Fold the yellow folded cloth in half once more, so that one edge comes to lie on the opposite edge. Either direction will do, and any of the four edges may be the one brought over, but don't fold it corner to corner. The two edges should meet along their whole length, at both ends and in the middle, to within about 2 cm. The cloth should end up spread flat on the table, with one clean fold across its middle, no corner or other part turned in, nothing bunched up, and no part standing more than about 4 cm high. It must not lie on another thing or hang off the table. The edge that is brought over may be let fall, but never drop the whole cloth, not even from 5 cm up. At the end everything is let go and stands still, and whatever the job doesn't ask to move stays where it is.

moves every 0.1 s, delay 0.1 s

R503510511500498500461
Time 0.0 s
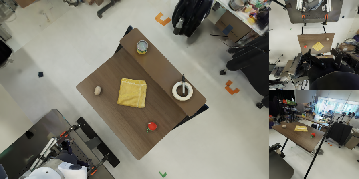C580 R452671225509597522434490575090e349598139

R506520521499496500461
R512537540499493500463
R518551554498490499474
R521561563498488499484
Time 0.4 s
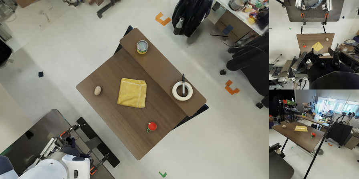C580 R453676230509597521432491572062e354597143

R523566568497487500494
R525565569497487500500
R526563570498486500500
R527563570498486500500
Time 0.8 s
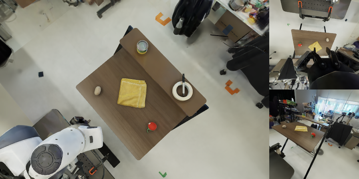C580 R457696247508598518423494564050e369595158

R527564569498485500500
R526566568498485500500
R526568568498484500500
R525570567498483500500
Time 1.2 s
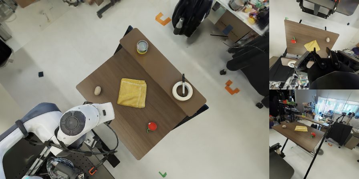C580 R462715264506599515415497552050e386599177

R525571566498483500500
R525573564498482500500
R525574561498481499500
R525577558497479499500
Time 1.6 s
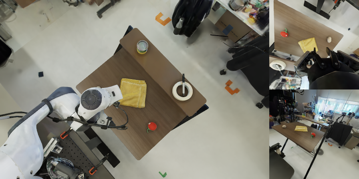C580 R466736280502599512407497538050e400611195

R525579555497478498500
R523577549498481498500
R520575543498483499500
R517566535499489499500
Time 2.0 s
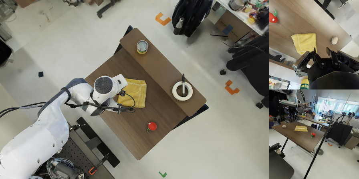C580 R470759293500600508402499519050e410629209

R515557528500493499500
R513544521501496499500
R511534517502497498500
R510522514502498498500
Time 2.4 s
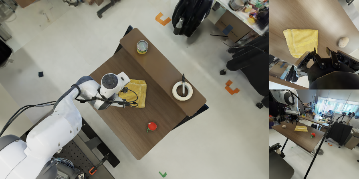C580 R473777298500600507401499513050e415644216

R508514511502498498500
R506506509
R505502508
R505500507
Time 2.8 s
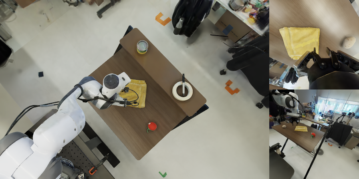C580 R474782300500600507401499513050e416649218

R504499506
R504499506
R504500505
R503500505
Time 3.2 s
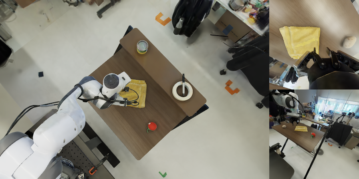C580 R474782300500600508401500512050e416650218

R502501503
R501501502
hold
hold
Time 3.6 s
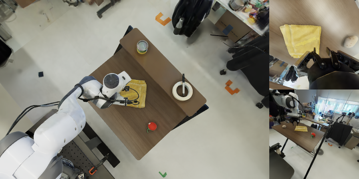C580 R475782301501600508401500511050e416650218

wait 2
R501501501
R503503503
R503503503
R504505503
R504506503
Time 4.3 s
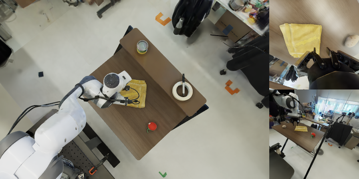C580 R475783302502600509401501511050e417651218

R503505502
R503506502
R503507502
R503505501
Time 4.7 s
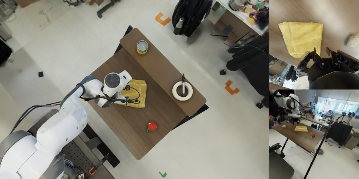C580 R476784303502600509401501511050e417654219

R502507501499500502500
R502508500
R501506499
R500507498
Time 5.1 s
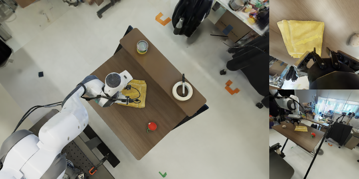C580 R477786304502599510401501511050e417656219

R499507498
R499507497
R499508497
R499509497
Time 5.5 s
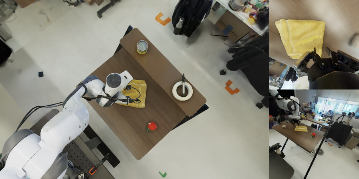C580 R477789304502600510401501511050e418658220

R499508498
R499508498
R499510498
R499511497
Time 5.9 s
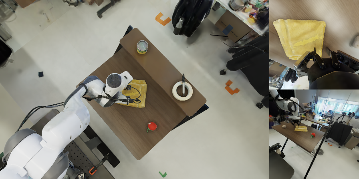C580 R477790304502600510401501511050e418659220

R500500500500500500500
R500500500
hold
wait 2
R499501499500500500460
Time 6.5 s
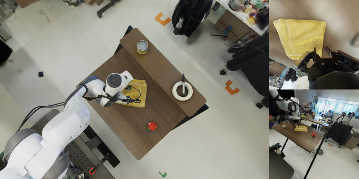C580 R478790305502599510401501511050e418660220

R499501499500500500460
R499501499500500500460
R497503497499500501463
R497504497499500501473
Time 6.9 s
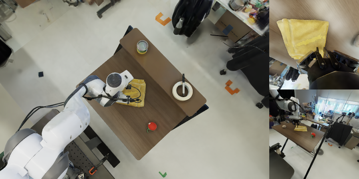C580 R478789306503599511401502511022e418660220

R498505495499500501483
R499505494499500501491
R499504495499500501492
R499503495499500501492
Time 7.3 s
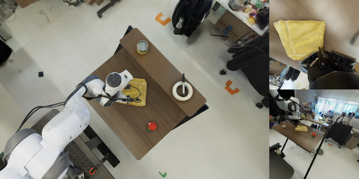C580 R478789306503599511401501511009e418660220

R499503495
R499503495
R499503495
R499503495
R499503495
R497488495
R495474496
R498459495
R501445495
R498436495
R493432494
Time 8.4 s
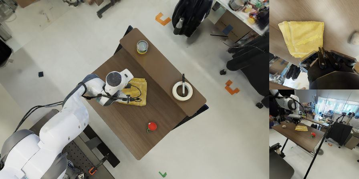C580 R479783307503599511401502511009e417656219

R483436494499500503492
R476441494499500504492
R492460492498501501492
R511477489498501499492
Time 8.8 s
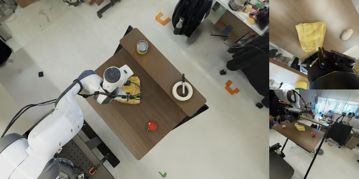C580 R478768307502599511401501510009e416646217

R515487489
R526499489498501497492
R534505492498501495492
R528504496499500496492
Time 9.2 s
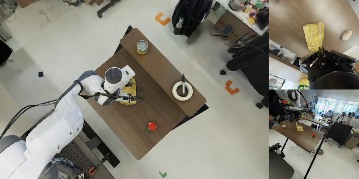C580 R482766304504599510401503511009e416645215

R532510500500500495492
R536514502500500494492
R531510504500500495492
R534515505501499494492
